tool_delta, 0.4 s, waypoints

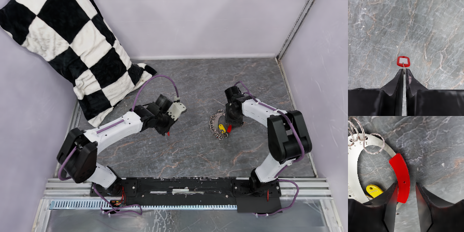R 251 940 464, 8 95 29, 99 -3 -16, 27. L -57 865 408, 40 87 30, 61 -1 -79, 2. Camera 956, -3 88 48, 100 3 0

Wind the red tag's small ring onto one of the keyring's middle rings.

R503491500504501500473 L501500500500500499498
